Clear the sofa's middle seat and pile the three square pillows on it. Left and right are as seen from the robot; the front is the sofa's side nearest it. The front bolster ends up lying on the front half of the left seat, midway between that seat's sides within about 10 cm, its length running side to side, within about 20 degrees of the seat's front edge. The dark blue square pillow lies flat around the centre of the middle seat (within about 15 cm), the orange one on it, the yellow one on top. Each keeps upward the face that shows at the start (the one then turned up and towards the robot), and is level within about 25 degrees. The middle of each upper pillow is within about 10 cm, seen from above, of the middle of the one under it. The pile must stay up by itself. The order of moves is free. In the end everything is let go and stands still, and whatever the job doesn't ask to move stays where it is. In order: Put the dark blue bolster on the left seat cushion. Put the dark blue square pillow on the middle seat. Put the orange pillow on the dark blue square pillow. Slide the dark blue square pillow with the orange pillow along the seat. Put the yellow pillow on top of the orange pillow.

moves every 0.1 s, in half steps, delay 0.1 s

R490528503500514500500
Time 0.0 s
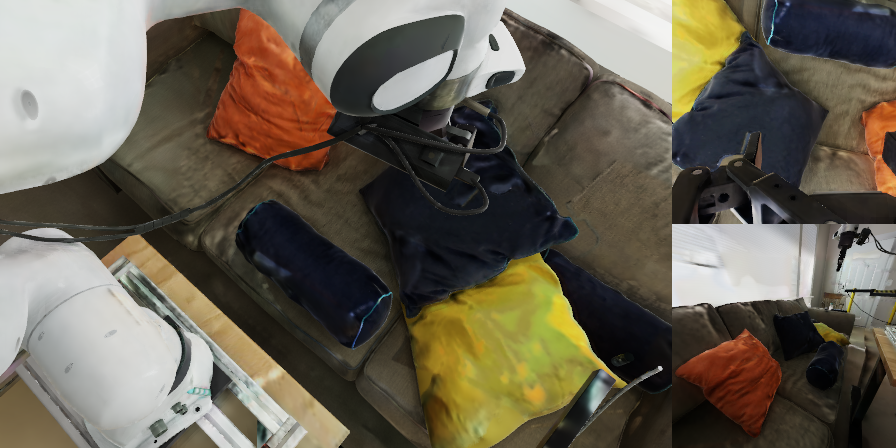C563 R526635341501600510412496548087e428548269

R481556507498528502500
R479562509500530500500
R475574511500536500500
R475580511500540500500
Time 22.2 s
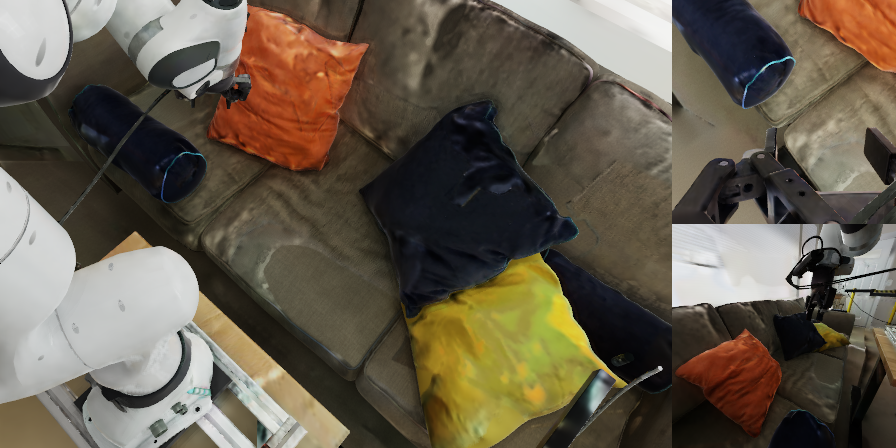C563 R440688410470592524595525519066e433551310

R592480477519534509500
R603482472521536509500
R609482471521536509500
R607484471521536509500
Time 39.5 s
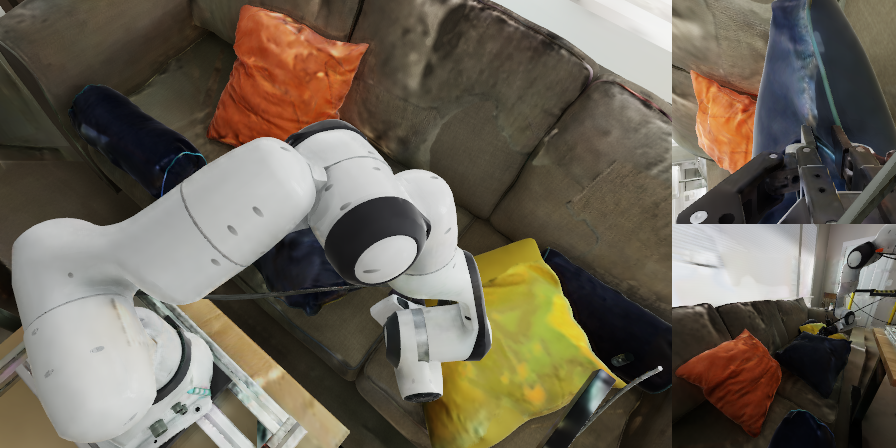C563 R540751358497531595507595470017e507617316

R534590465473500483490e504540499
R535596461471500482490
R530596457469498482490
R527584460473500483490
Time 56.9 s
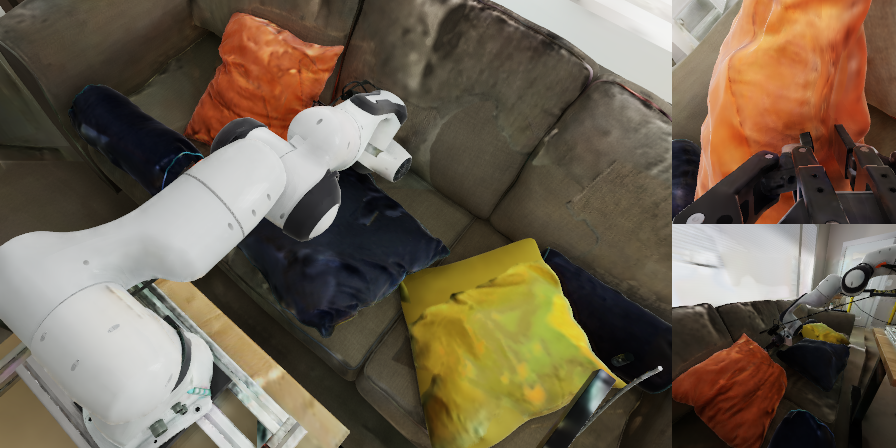C563 R486749467435518574564566539021e480653345

R477388493489486540480
R500372516482498543481
R512354527474506544483
R516336530472510546483
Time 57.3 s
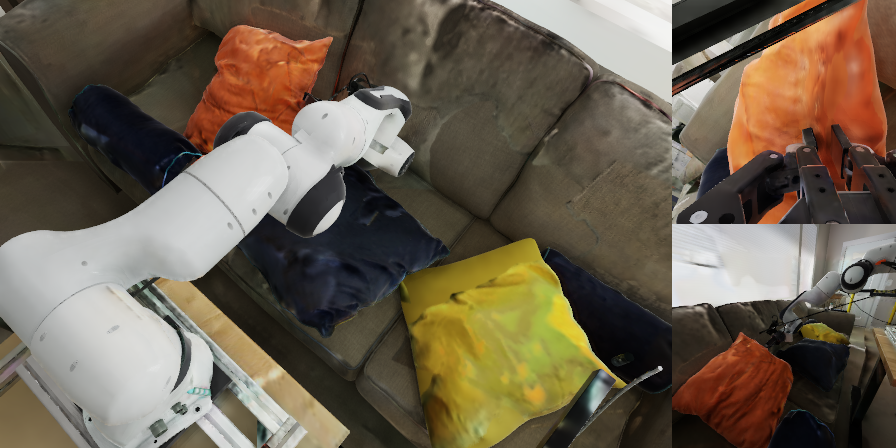C563 R482738466429510569549579538017e482648345

R506326511470512545483
R501358504479510537490
R488358488477512538490
R475362465475512536490
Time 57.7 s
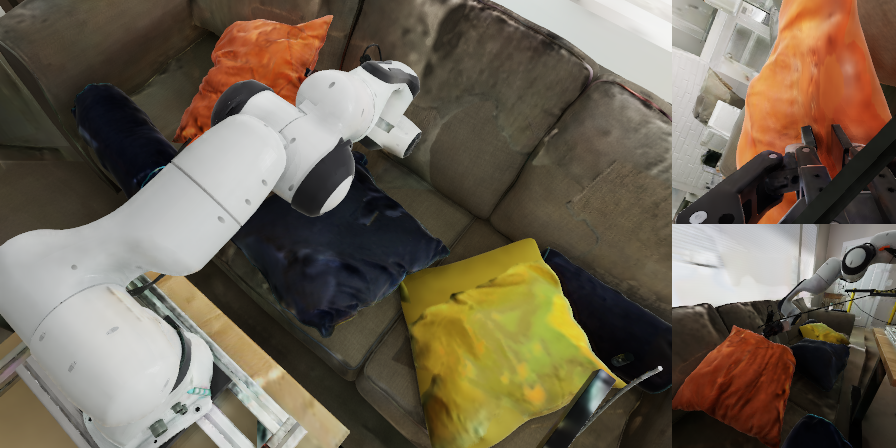C563 R483721468430508571536590525018e485633346

R466358442471512536490
R460360417470510530490
R459364397471508526490
R468392416478508519490
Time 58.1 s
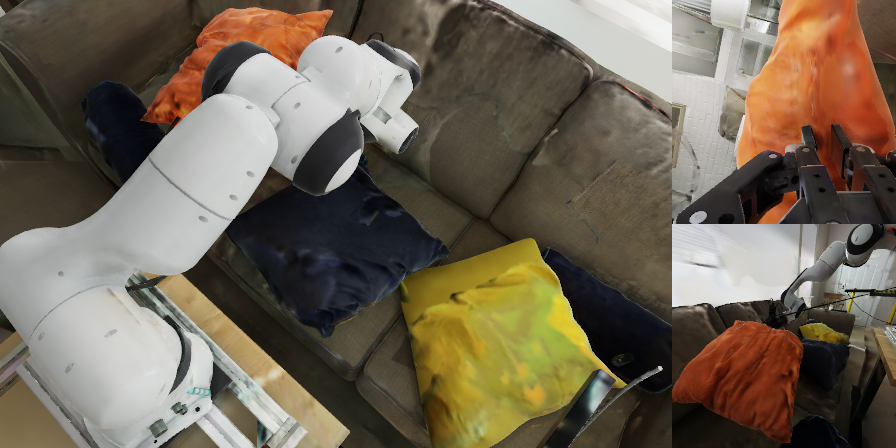C563 R480708462431508572523597512018e486614343

R472408415484508514490
R474422417486508512490
R477428420488506512490
R482430416489508510490
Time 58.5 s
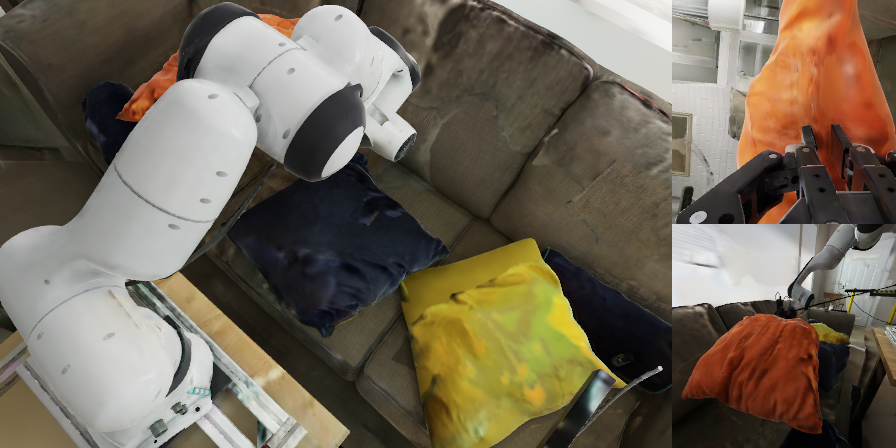C563 R476699449432511573518598502018e486597336

R490430413493508509490
R492432416495508507490
R500436411497508506490
R503438409501508504490
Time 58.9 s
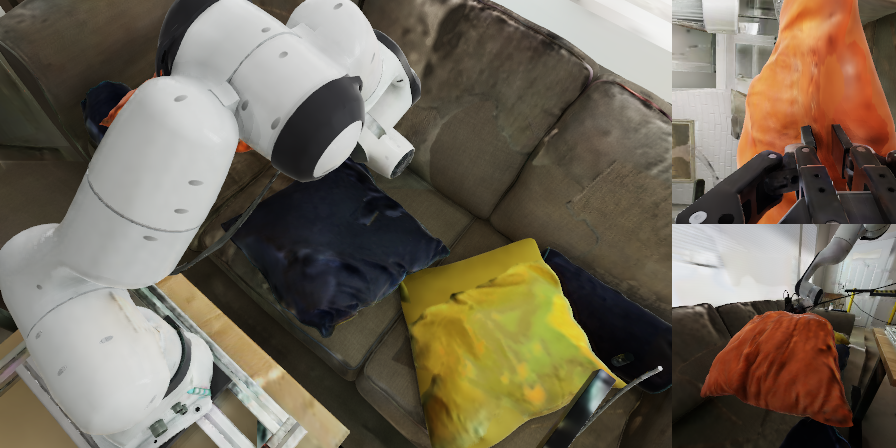C563 R475696436434513574515599495018e485587330

R504442413503508504490
R510446410506508501490
R514446409508508501490
R514448415508506501490
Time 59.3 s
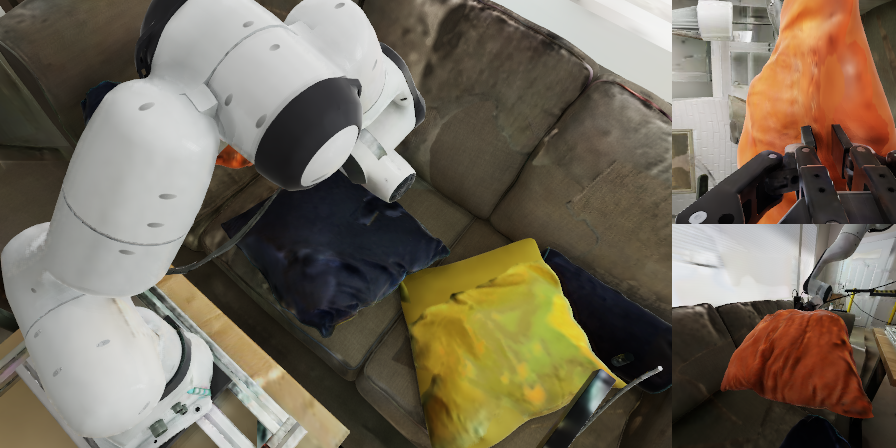C563 R477695423437516576514599491018e484579324

R520450414510506503490
R524454414512506500490
R525456418514504500490
R529460417514504500490
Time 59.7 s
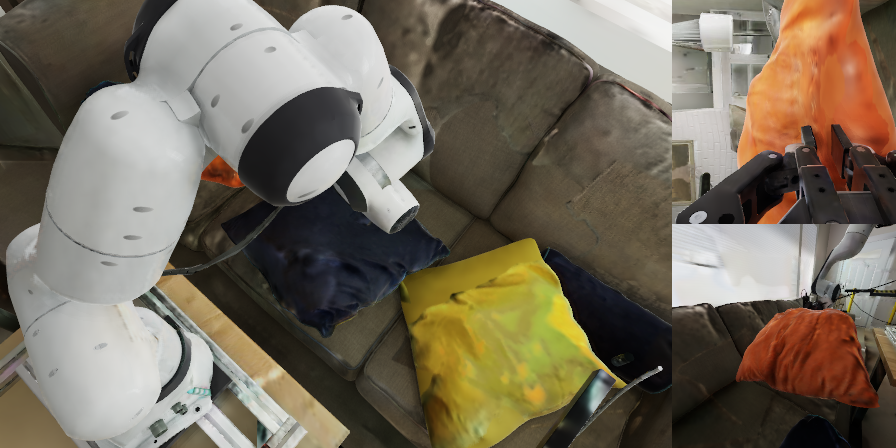C563 R481695410442516580513599490018e485575318

R531464417514504500490
R531464421514504500490
R536468422516504498490
R540470422516504498490
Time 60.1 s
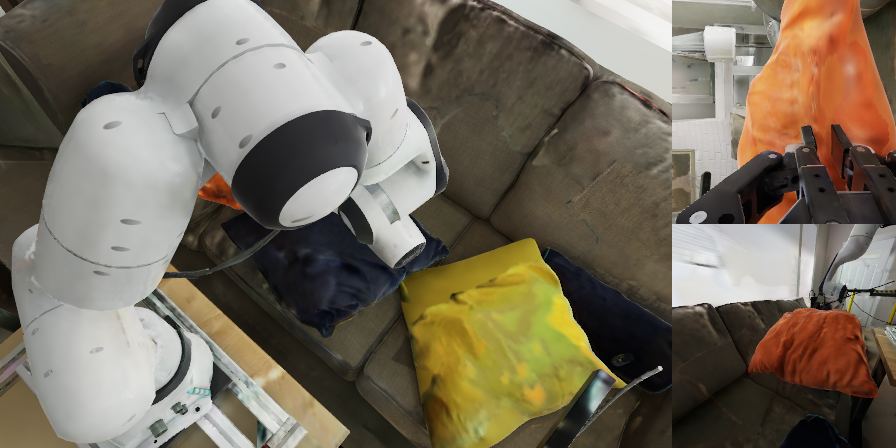C563 R487696397446514583513599491018e487574313

R538470428516502498490
R543474429518504500490
R547478429520504499490
R545482433520504499490
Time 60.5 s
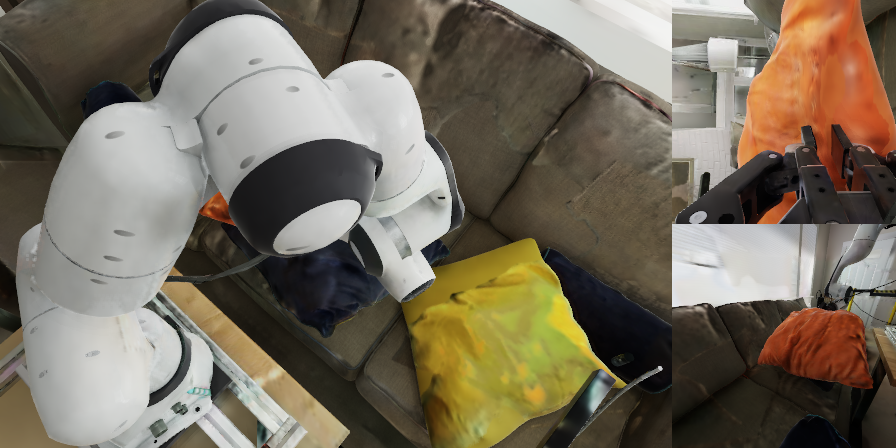C563 R494697385451513586514599493018e490575308

R549488433520506499490
R553492434520506499490
R554494440520504499490
R560496441522504499490
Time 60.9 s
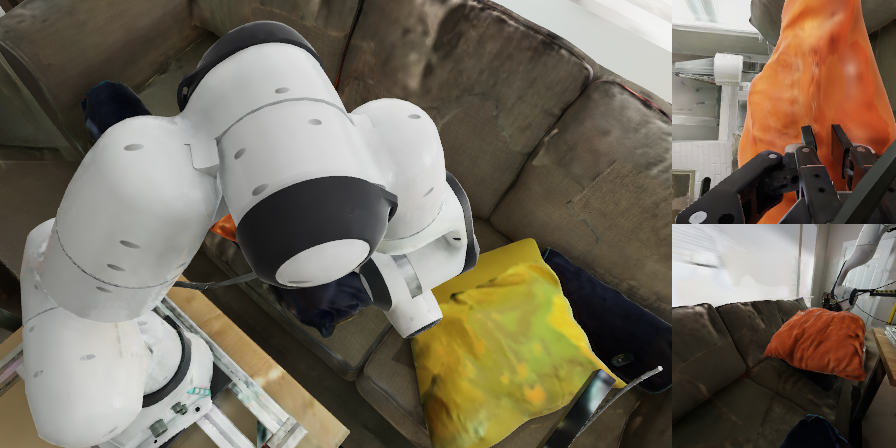C563 R501699374457510590514599495018e494577303

R565498443522504499490
R563498445522504499490
R567500444522504499490
R569502444524504499490
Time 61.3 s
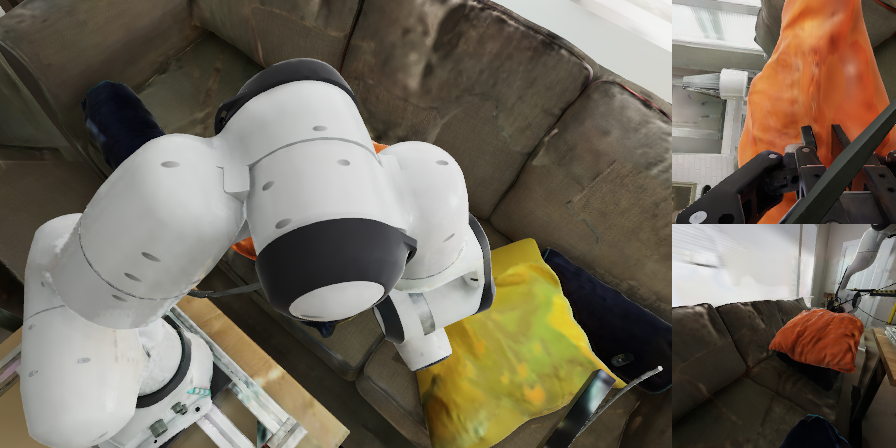C563 R510702365464507593515599499018e499582298

R567500446524504499490
R569502444524504499490
R567504444524504499490
R564502449522502499490
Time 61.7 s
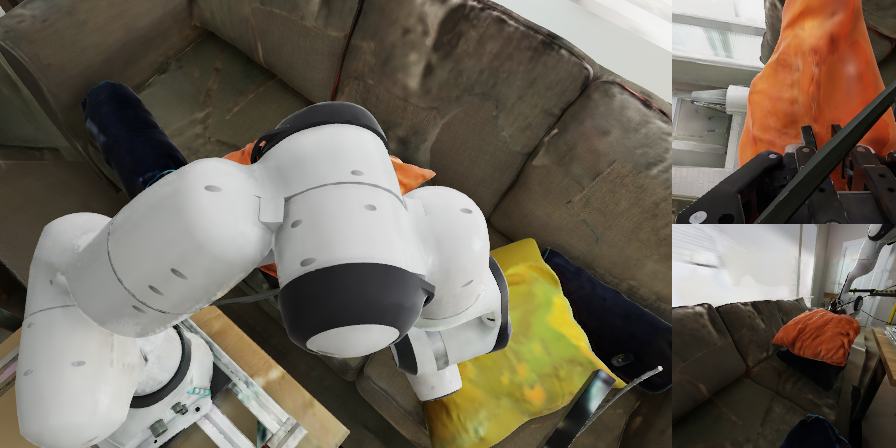C563 R520705356470502595516599503018e504589293

R545496463520498499490
R538492470520498499490
R531488476520496497490
R529486478518496498490
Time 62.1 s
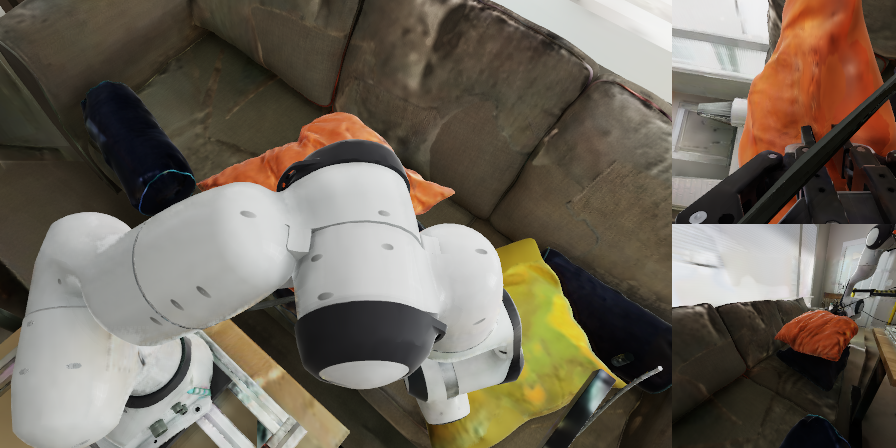C563 R528708350475498597516599506018e508595289

R527486478518496498490
R523484479516496498490
R520482481516496498490
R516480484516496498490
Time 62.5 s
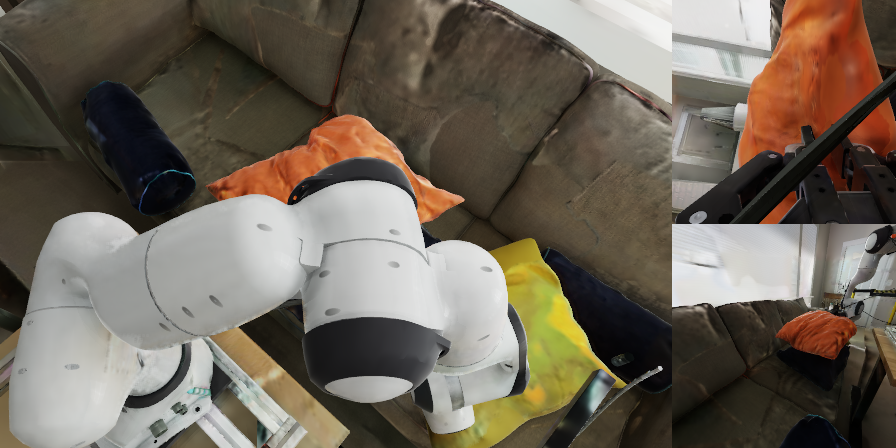C563 R532710347477496597516598508018e510599287

R514480486516494498490
R514478486516494498490
R512478488516494498490
R509478491514494498490
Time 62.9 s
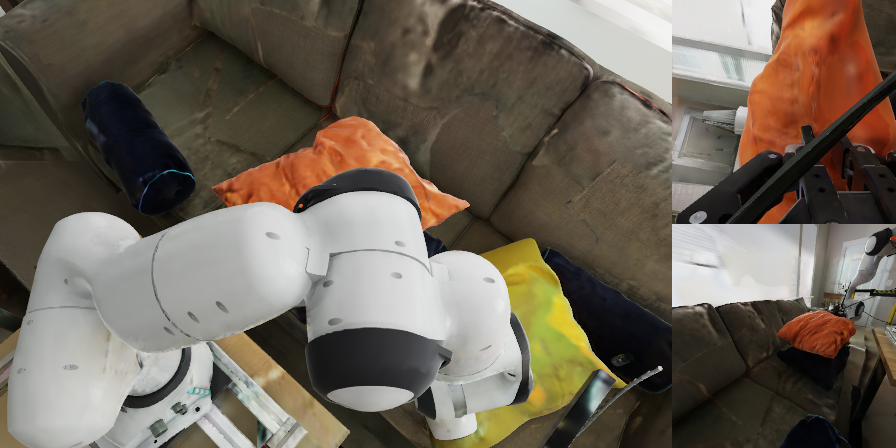C563 R534711345478495597517598509018e510601285

R503476494514494500490
R501474496512492500490
R499472496512492500490
R499472496512492498490
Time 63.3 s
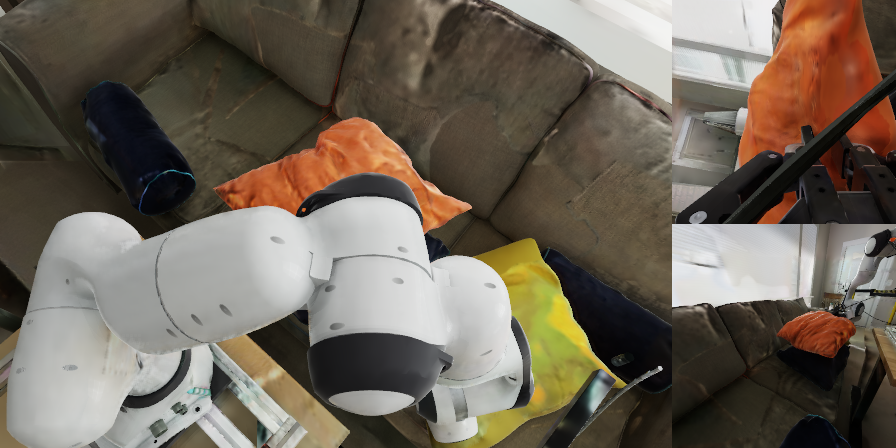C563 R535711345478494597517598510018e511602284

R502478498510494499490
R502486498508496499490
R500494502
R499498504
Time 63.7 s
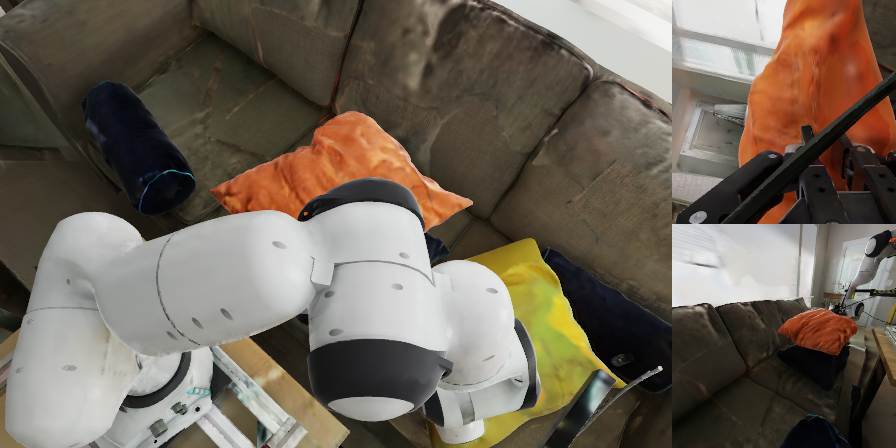C563 R535708344475490596517597515018e511603283

R499500504
hold
hold
hold
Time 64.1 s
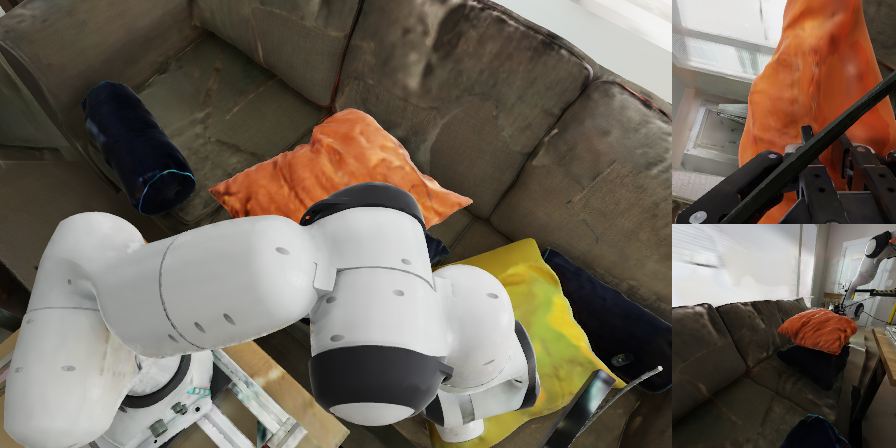C563 R535708344475489596517597516018e511604283

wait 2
R504524501501496506490
R508548503501492510490
R506548503503492510490
R507558505504492512490
R507556505506490513490
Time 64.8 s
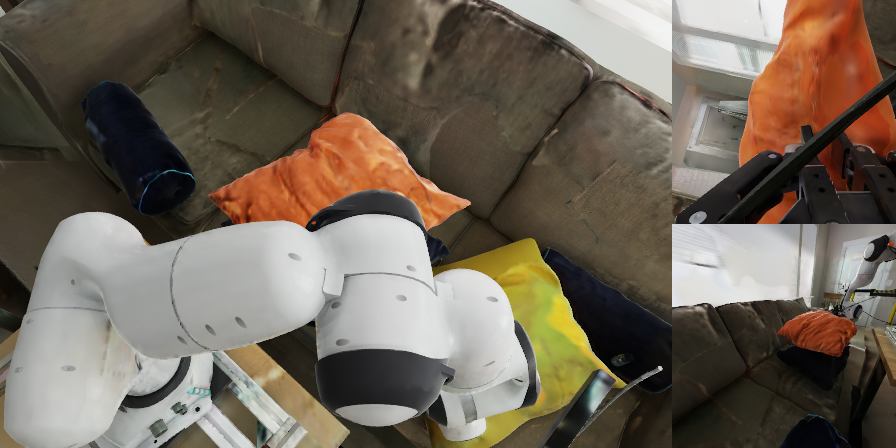C563 R535712344473488595515597516018e513609283

R508550503504492514490
R508544503503494510490
R508540501503496508490
R506532501501496506490
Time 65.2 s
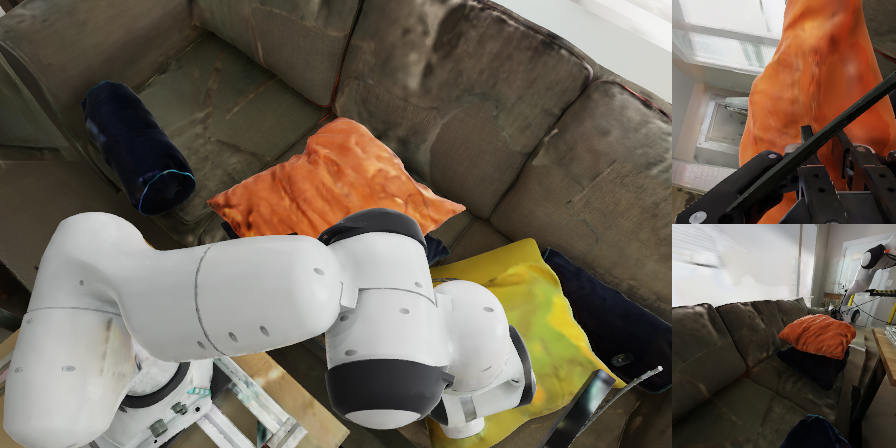C563 R536719345470486594511598518018e514617283

R506522499501496506490
R504518499
R504516501
R502518502
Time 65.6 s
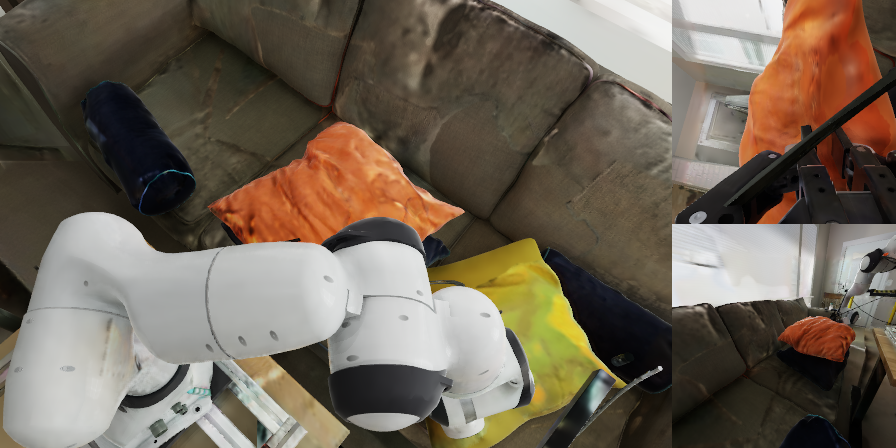C563 R536723345470485594511598519018e515622283

R500522502
R500520502
R500516500
R500512502
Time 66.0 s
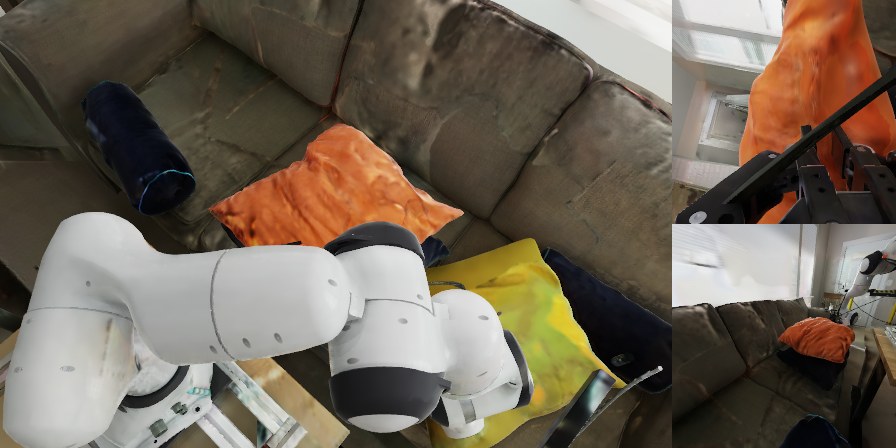C563 R537725345469485594510598519018e515624282

R500510502499500504540
R498508502498500502540
R498508502498500502540
R500516500496500501540
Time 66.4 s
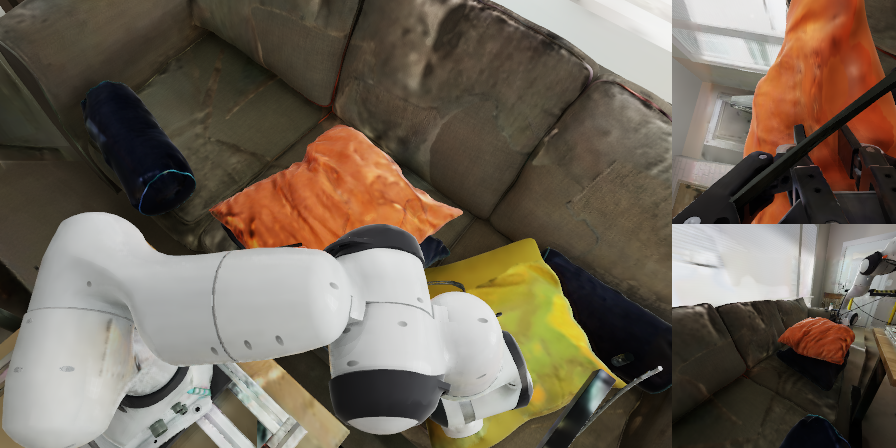C563 R536724345469483594509597521033e515625282

R500518500496500499538
R500518500496500499529
R500516500496500499520
R502514500496500499511
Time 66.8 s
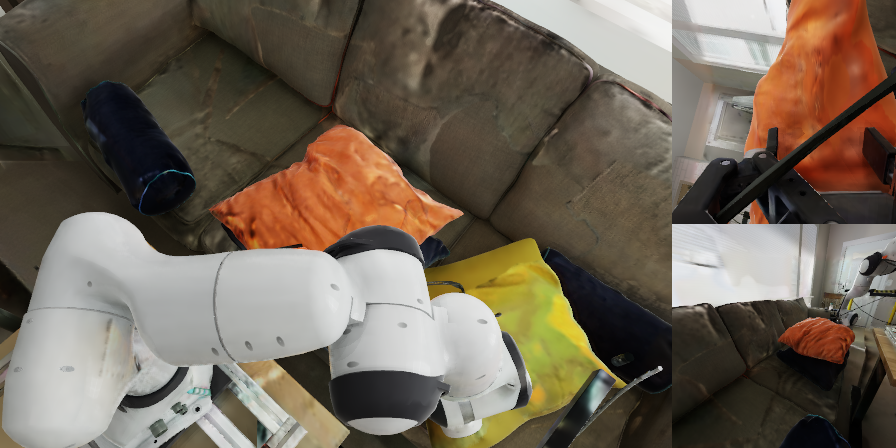C563 R536725345470482594508597521069e515626282

R502510500
R502508500
R502504500
hold
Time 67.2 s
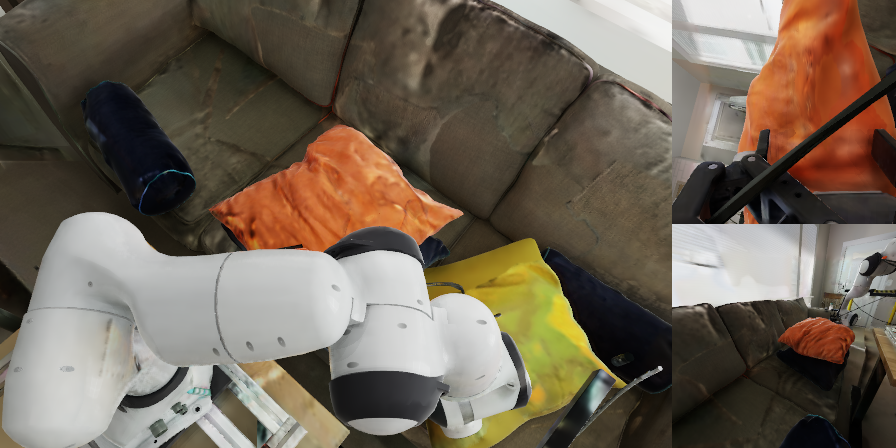C563 R537726345470484594508598520075e515626282

hold
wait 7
R506500473499498494500
R512502444500496486500
R516500437502496486500
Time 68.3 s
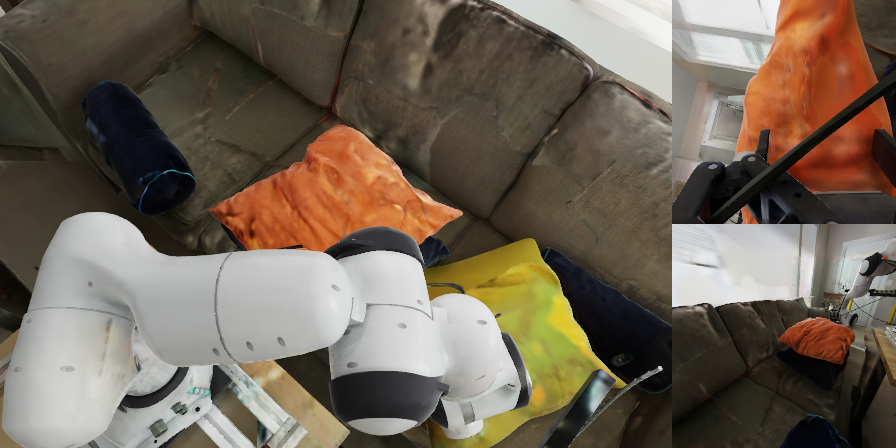C563 R537727344469485594509598519075e515626282

R496484430507488479500
R472466429513480474500
R441456438516468470500
R426450446518462467500
